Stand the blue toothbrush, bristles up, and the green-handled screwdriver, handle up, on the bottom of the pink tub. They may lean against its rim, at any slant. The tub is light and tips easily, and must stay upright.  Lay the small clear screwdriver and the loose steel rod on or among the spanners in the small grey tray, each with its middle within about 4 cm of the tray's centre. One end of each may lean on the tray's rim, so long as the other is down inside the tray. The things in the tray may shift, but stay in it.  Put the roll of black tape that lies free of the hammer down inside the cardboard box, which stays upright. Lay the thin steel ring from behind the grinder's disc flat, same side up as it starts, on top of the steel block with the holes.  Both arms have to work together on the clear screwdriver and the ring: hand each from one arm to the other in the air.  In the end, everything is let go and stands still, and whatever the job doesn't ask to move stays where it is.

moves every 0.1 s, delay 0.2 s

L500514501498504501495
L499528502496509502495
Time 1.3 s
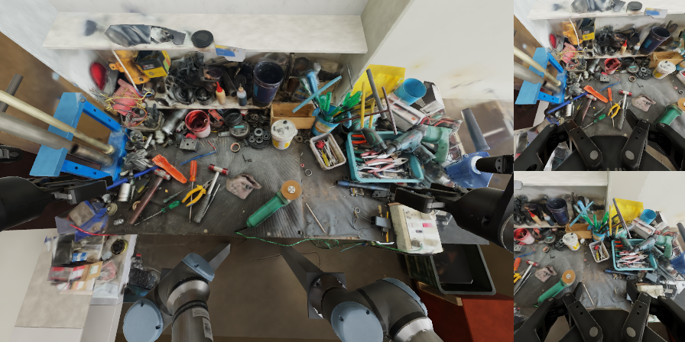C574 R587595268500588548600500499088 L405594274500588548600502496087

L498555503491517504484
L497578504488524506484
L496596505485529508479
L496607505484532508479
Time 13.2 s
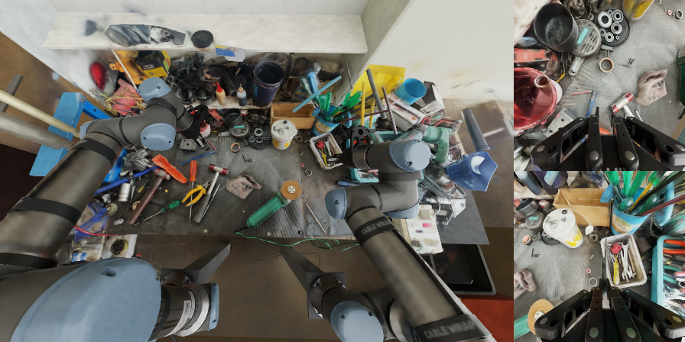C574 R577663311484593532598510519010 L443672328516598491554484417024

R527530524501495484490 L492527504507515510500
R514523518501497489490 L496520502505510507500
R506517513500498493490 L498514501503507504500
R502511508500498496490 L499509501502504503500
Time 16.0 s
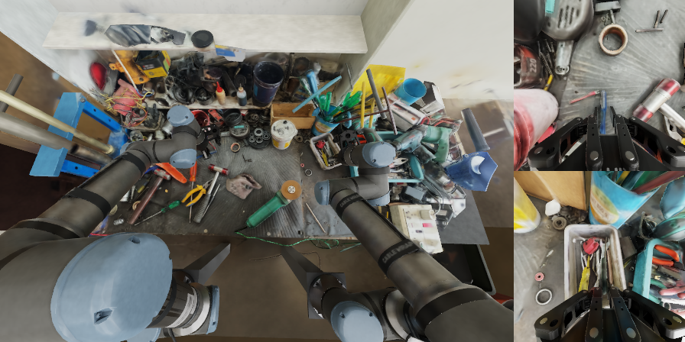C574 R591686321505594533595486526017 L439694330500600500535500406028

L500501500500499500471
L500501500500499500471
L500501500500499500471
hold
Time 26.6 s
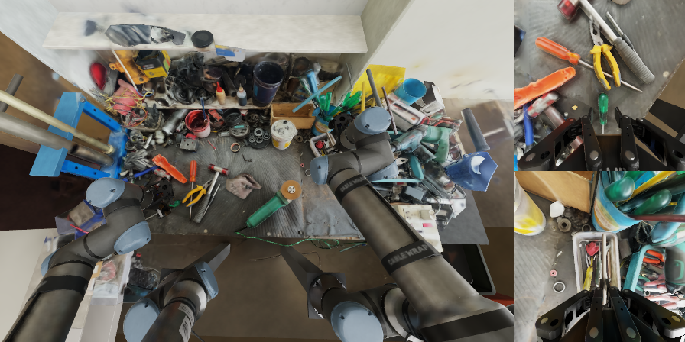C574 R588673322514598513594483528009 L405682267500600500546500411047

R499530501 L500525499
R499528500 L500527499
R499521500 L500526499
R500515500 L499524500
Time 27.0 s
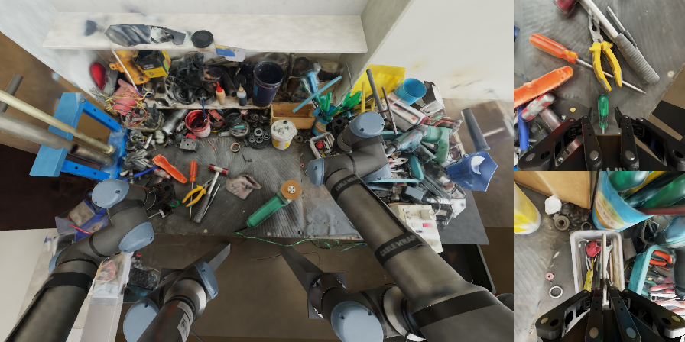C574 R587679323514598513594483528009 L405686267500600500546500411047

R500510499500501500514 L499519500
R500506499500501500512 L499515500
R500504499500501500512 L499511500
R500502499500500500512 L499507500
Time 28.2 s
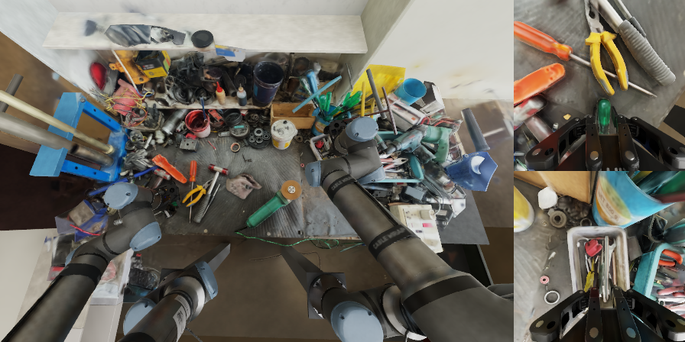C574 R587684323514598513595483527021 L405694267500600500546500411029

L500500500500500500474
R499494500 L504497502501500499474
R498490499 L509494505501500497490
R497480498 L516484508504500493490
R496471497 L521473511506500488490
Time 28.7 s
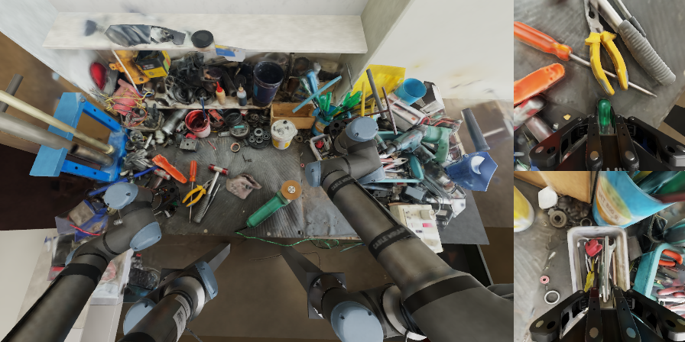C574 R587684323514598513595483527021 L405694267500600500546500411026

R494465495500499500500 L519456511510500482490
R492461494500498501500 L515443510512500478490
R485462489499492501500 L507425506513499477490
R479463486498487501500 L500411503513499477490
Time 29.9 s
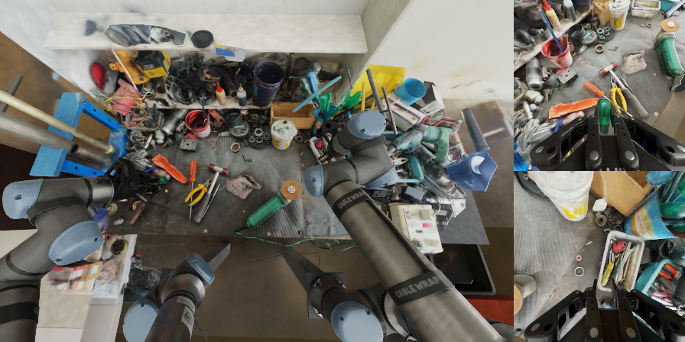C574 R574669314508599510581487558032 L410652287533589532566502425026

R475514483494470502511 L510449608516465486490
R477516484495470502509 L510446607519467485490
R481520486495470502510 L511440604525473482490
R483524488495470502509 L511436601529477480490
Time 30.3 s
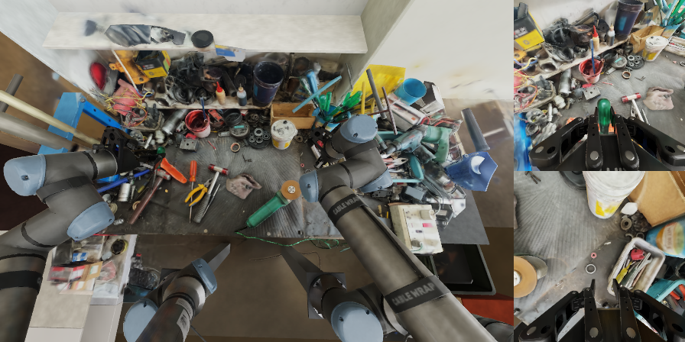C574 R567671309504600507564492577041 L411641312528582551586502450026

R488525491495472502509 L511435597534484478490
R491525493495475502507 L510436592538489477490
R494521496496480501506 L510450588540493478490
R496517497497485501500 L510465584540496479490
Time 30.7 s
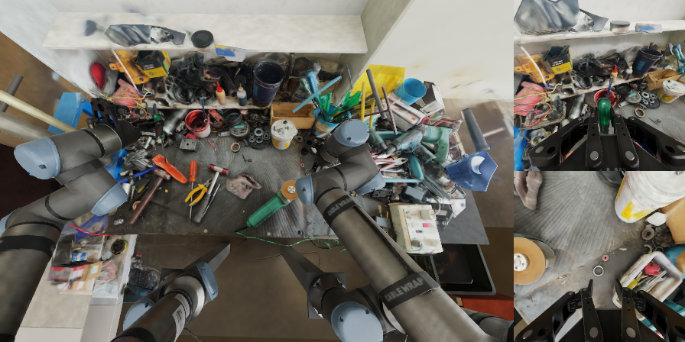C574 R563676306501600503543496590049 L413627337526563573595497469026

R498513498498489501500 L510482574535497482490
R499509499498493500500 L509494565531498484490
R500506500499496500500 L508501551524499487490
R501503500 L507504539519500490490
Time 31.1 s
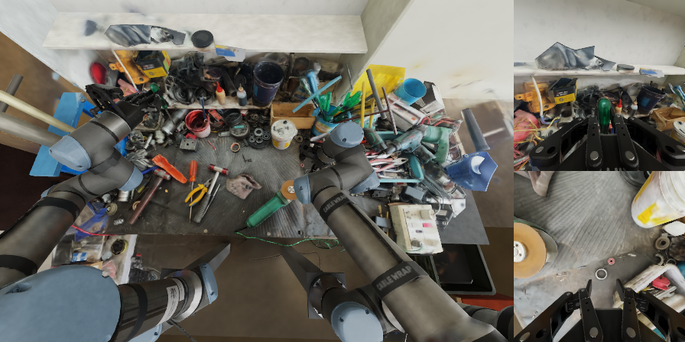C574 R562681305500600500529499596054 L415617359530531590596490472026

L505504527513500493490
L504503519509500496490
L503502512505500497490
L502501507503500498490
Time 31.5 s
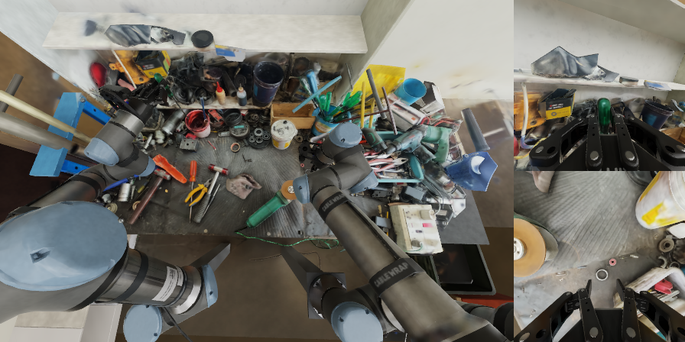C574 R562682305500600500527500596054 L416618369531513594595486471026

L502500504
L501499502
L501499501
hold
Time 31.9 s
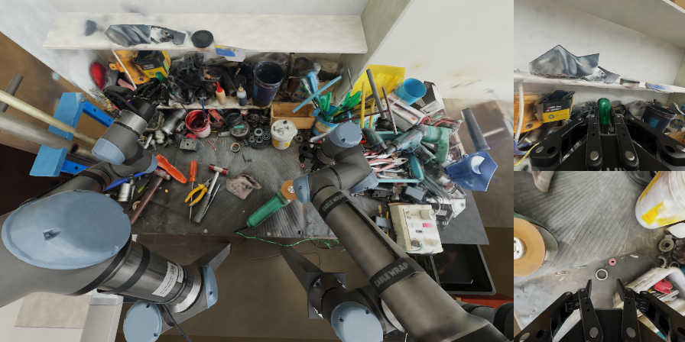C574 R562682305500600500527500596054 L417618371531509595594485470026

hold
hold
R499504500 L501505500
R499508499 L500512500
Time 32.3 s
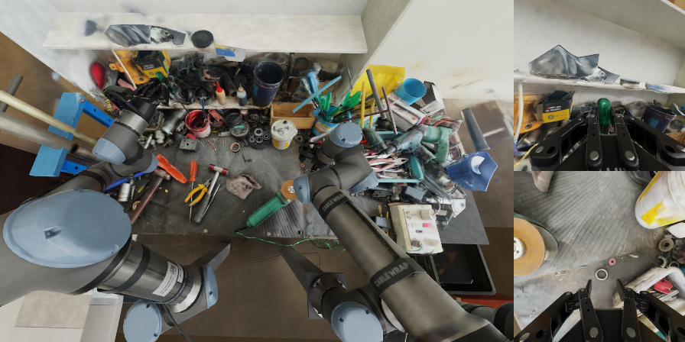C574 R562682305500600500527500596054 L417618371531508595594485470026

R499515499 L500524500
R499521498 L500534500
R499526497 L500542500
R498528497 L500547499
R498527497 L500547499
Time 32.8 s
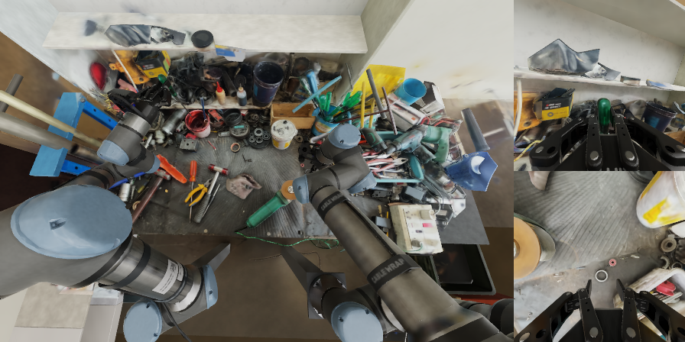C574 R562685305500600500527500596054 L417623371531508595594485470026

R499525497 L500545499
R499520498 L500541499
R499516498 L500537499
R499512498 L500531499
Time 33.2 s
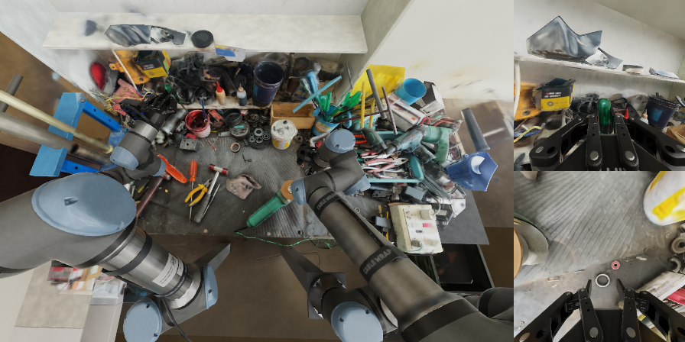C574 R561691305500600500527500596054 L417633372531508595594485470026

R499508498 L500526499
R499505499 L500520499
R499503499 L500515500
R500502499500500500460 L500510500
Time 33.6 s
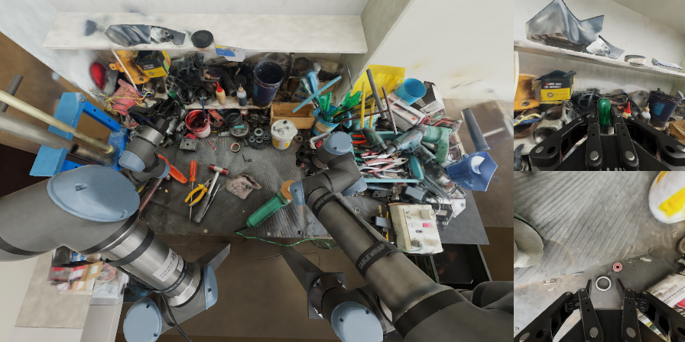C574 R561694305500600500527500596054 L417641371531508595594485470026

R500502499500500500460 L499507500
R500501499500500500460 L499504500500500501540
L499502500500500501540
R500500500500500500460 L499501499500500501540
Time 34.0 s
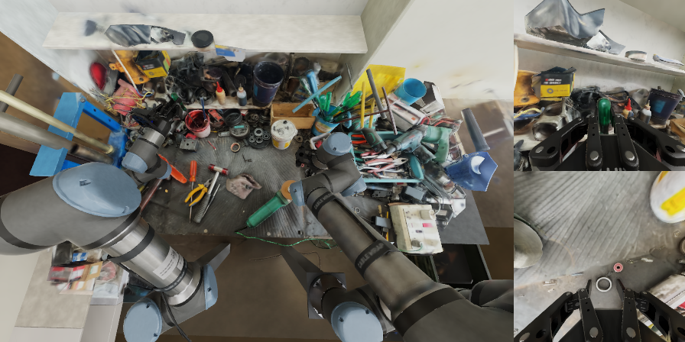C574 R561695304500600500527500596050 L417644371531508595594485470026

R500500500500500500468 L499501499500500500540
R500500500500500500468 L499501499500500500540
R500500500500500500468 L500501499500500500533
L499501500500500500518
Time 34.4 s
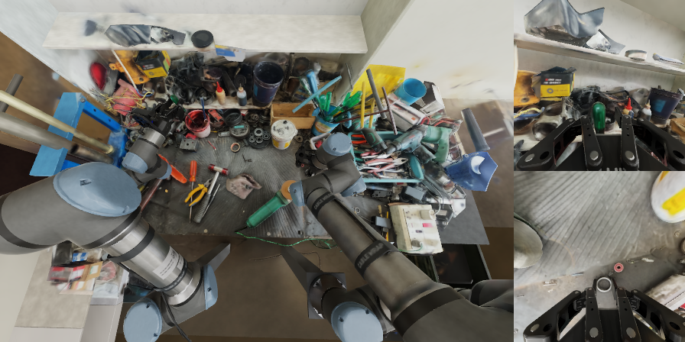C574 R561695304500600500527500596032 L417644371531508595594486470056

L500501500500500500516
L500500500500500500508
hold
hold
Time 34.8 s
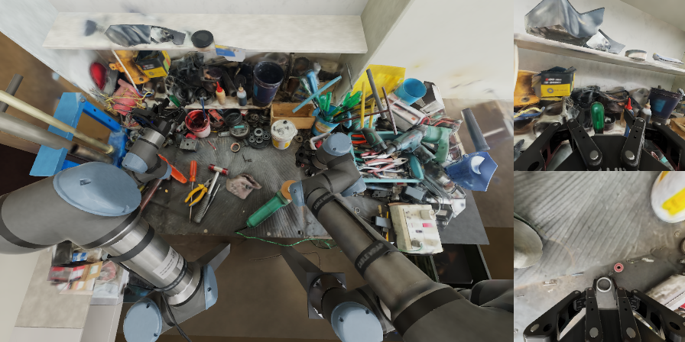C574 R561695304500600500527500596032 L417644371531508595594486470081

hold
R500491500 L498499493
R500482500 L495499486
R500465500 L493496469
R499449502 L491493455499501501500
R494437502499501501490 L508490439496507505500
R489429502498503502490 L524488428494513509500
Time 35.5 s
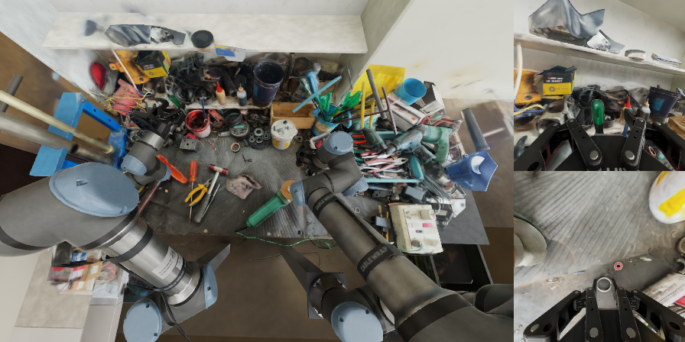C574 R561691304500600499527500596032 L416645368531509595594485470082

R473427502496509505490 L547486422491519513493
R459427503493514507490 L565485419489524516493
R439435504490521510490 L576484419487528518489
R423443505487527512490 L583484419487529519489
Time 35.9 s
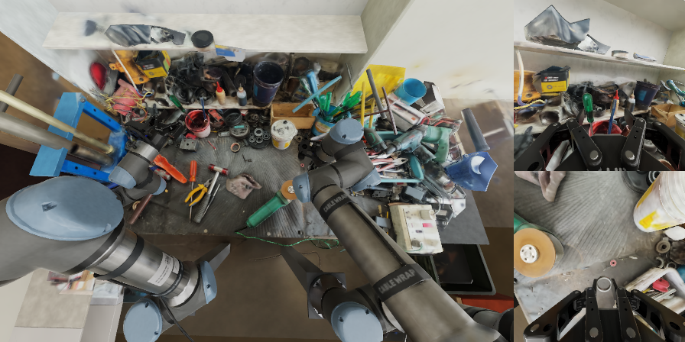C574 R559676305499600498530503595032 L420642352539516591592490462082

R411451506485531514490 L585484420486530519492
R404457506483533515490 L586485421487530519492
R400461506482535516490 L587486420486531519492
R397463507482535517490 L589487419486531520492
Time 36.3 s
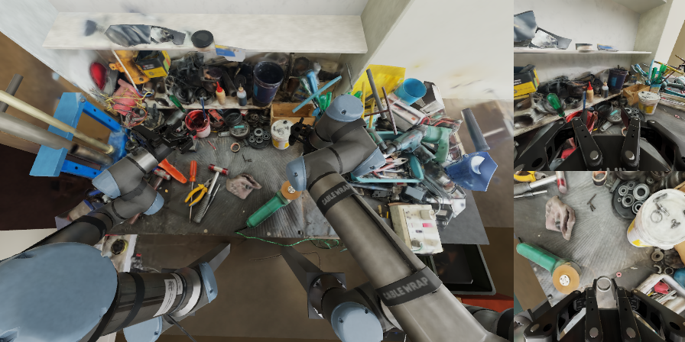C574 R542662306488599490548515587032 L438638334554533577582498443071

R395468506481537517490 L593498424484534522490
R394473505480538518490 L598508429483536524491
R404487502481536517490 L589520448484534522491
R414499500482534516490 L580530464486531520492
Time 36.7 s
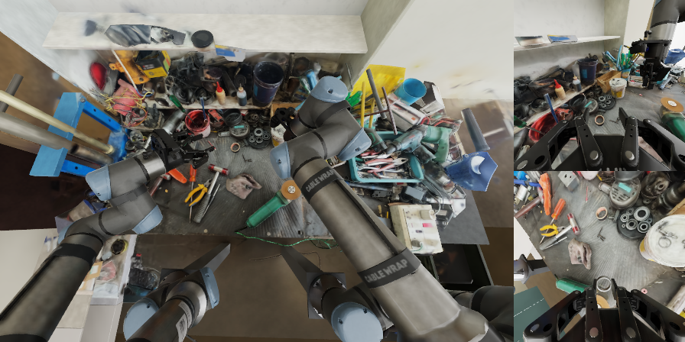C574 R517653308470594482567534566032 L459636316565551557565502424063

R434509497486527513490 L562531479489525516500
R451515495489521510490 L547530491492519513500
R468515495492514507490 L532523497494513509500
R480513496495510504490 L521517500496509506500
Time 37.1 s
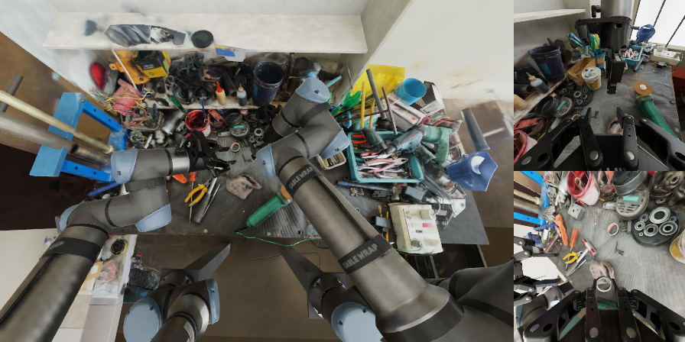C574 R496652308452586480576552539032 L479642306566568532543501410055

R489509497497506503490 L513510501498505503500
R494505499498503501490 L507506501499503502500
R497503499 L504503500
R498501500 L502501500
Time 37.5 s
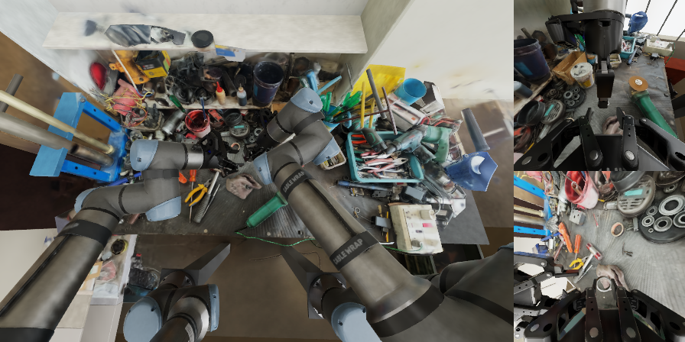C574 R490655307447582481577557528032 L485647305565573524534500406055

hold
hold
hold
hold
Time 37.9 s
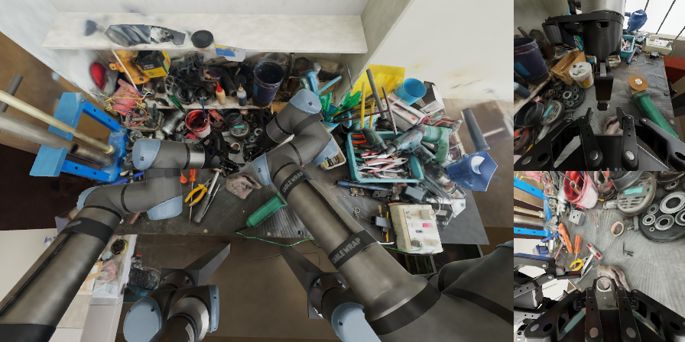C574 R490656307446582480577557527032 L486647305564573523534500406055

hold
L502502501
L504505502
L508510503
L512515505
L514519505
L516521505
L515521505
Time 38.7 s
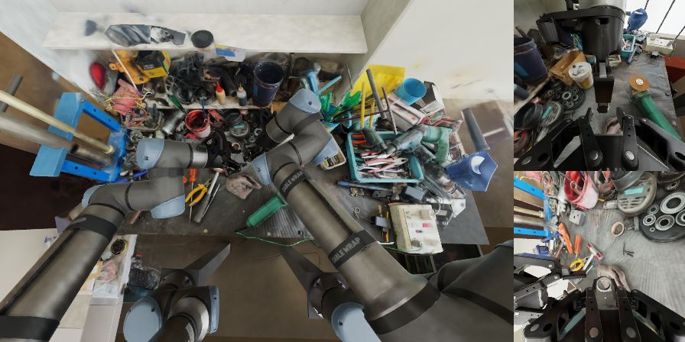C574 R490655307446582480577557527032 L487649306564573523533500406055

L514519504
L511515503
L509512502
L506509501
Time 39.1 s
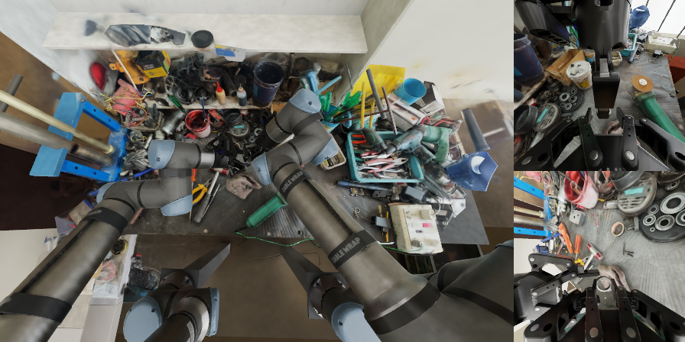C574 R490655307446582480577557527032 L491654307564573523533500406055

L504506501
L502504500
L501503500
L501502499500500500460
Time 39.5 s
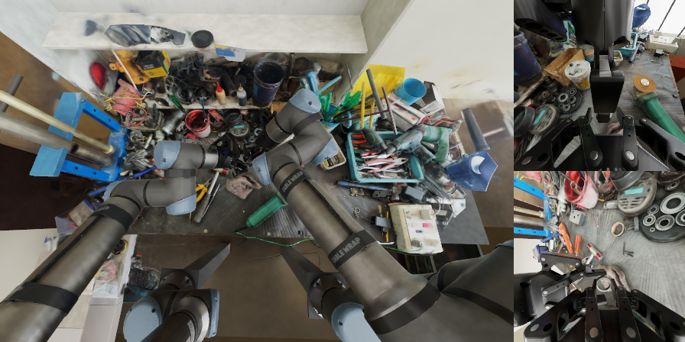C574 R490655307446582480577557527032 L493656308564573523533500406055

L501502499500500500460
L500501499500500500460
hold
L500501500500500500460
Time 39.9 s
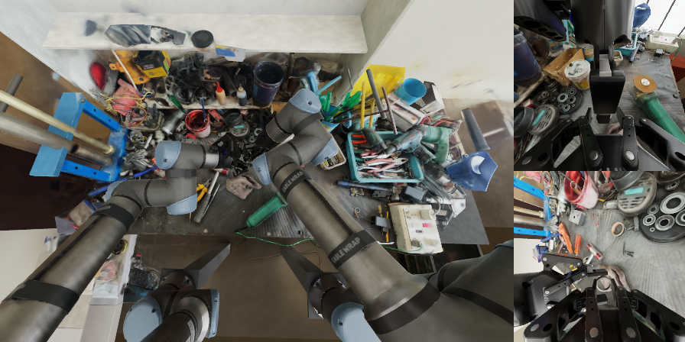C574 R490656307446582480577557527032 L493656308564573523533500406048

L500500500499500500468
L500500500499500500468
R500500500500500500514 L500500500499500500468
R500500500500500500512
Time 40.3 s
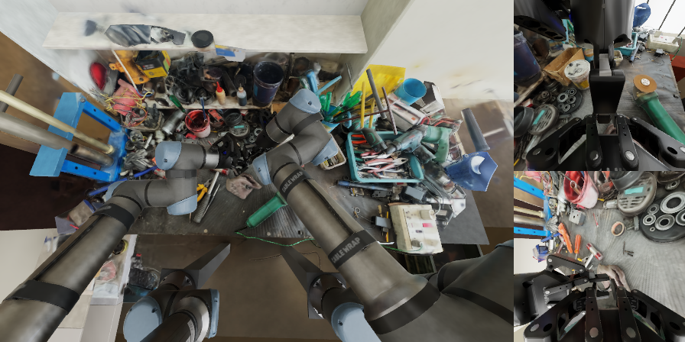C574 R490656307446582480577557527032 L493657308564573523533500406032

R504494502
R507489503
R515478505501500500484
R522468506501501500472
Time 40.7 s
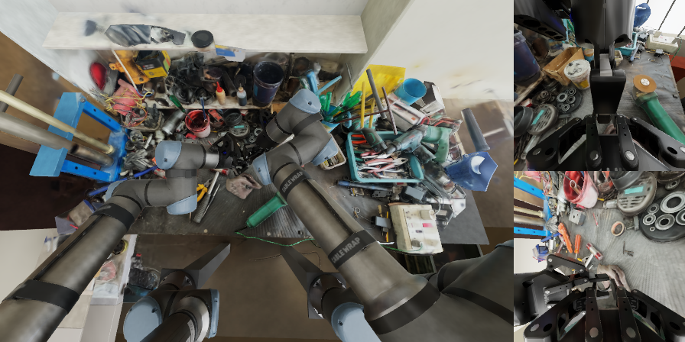C574 R490656307446582480577557527038 L493657308564573522533500406032

R532462502502502499463 L494493499
R541459498504503497463 L488486497
R550462488506505494480 L471476496501499499490
R558467479509506491495 L455468497
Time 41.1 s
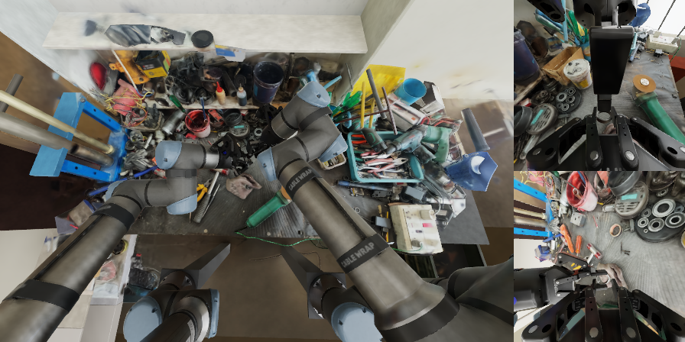C574 R495649308447582481578557527028 L493657308564574522533499406032

R563472470510508488514 L434476506502497498490
R566476465511509487519 L419487515502495497490
R568478461512510486525 L408498525503493496490
R569479460512510486521 L401505531503492496490
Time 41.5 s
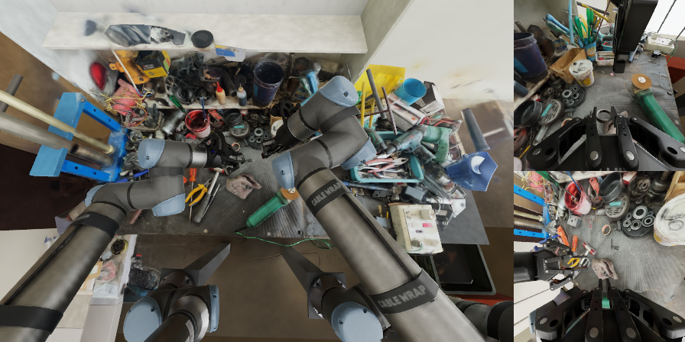C574 R507641304451587489583550527013 L483651307564573523534499406032

R569479460513510485526 L398510534503492496490
R570480460513510485521 L396513536503492496490
R570480459513510485526 L395515536503492496490
R569480459513510485521 L395515537503491495490
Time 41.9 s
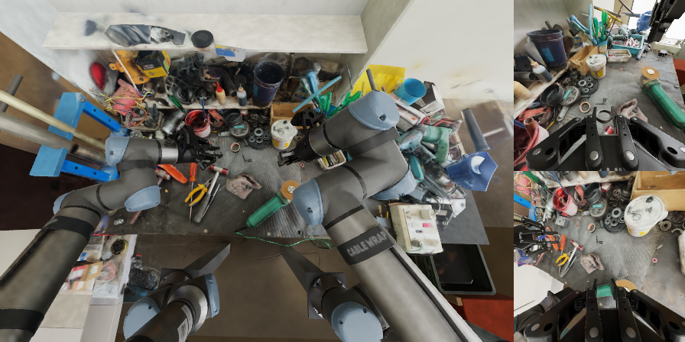C574 R524635295462592502590537524034 L461652314565570528540500408032

R569480459513510485525 L395516537502491495490
R569480459513510486520 L395517537502491495490
R569480459513510486526 L405526539503491495490
R569480459513510486520 L415536541503491495490
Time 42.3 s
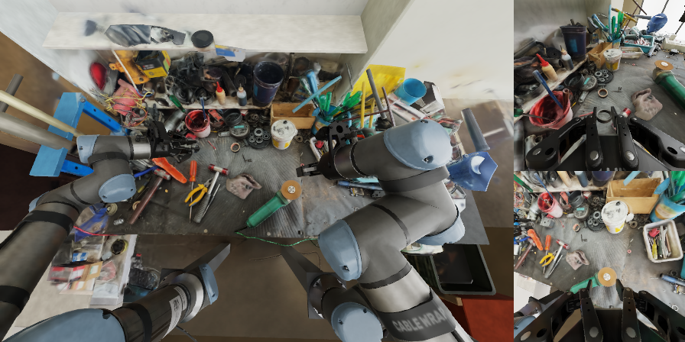C574 R540630285475596515595522520054 L436656324566567534546500411032

R563482462511509487522 L441542538503491496490
R557484466510508488517 L464546534503492496490
R545488473508507490514 L483541525502494497490
R535491479506505492509 L496534518501496498490
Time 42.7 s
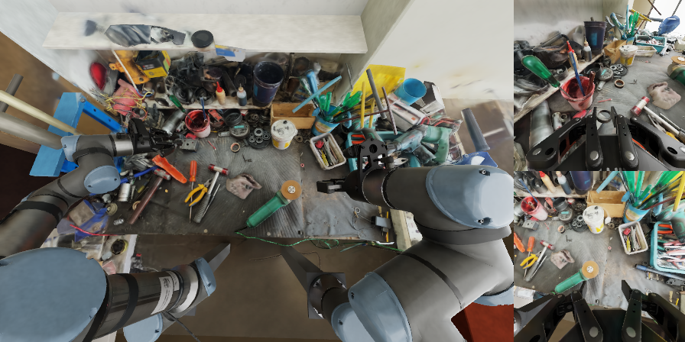C574 R557625275487595527599509513075 L416663333566564540553500415032

R524494485504504495507 L501524512501497499490
R516496490503502496500 L504517507
R510498493 L504510504
R505499496 L502506502
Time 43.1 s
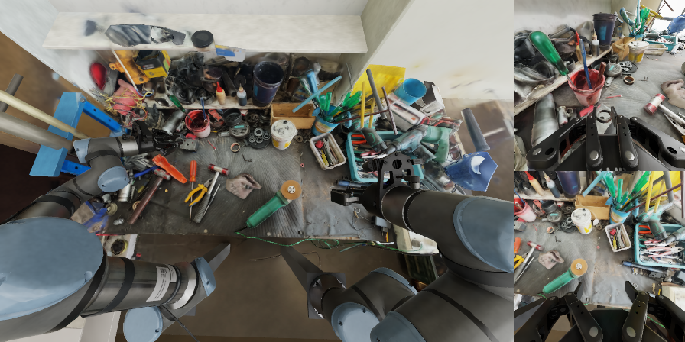C574 R566622270496594533600502509085 L413672338565562544556500417032

R503500498 L502503501
hold
hold
hold
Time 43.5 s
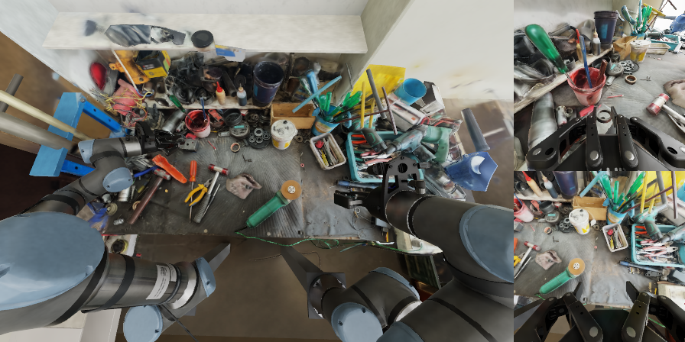C574 R568622269497594534600500508087 L414674339565562545557500418032

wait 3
L502506502
L506513505
L507520506
L508524507
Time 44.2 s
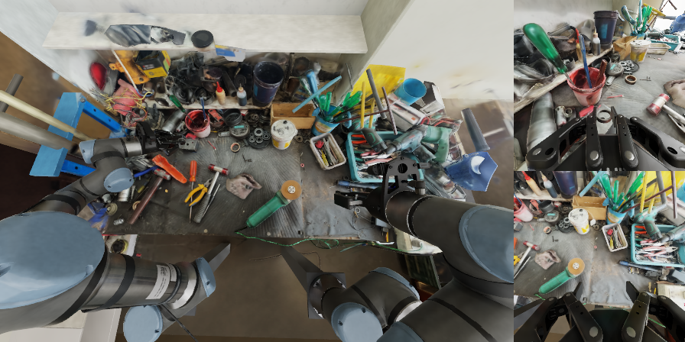C574 R568622269498594534600500508087 L414674339565562545557500418032

L506523505
L504520504
L503515502
L501511501
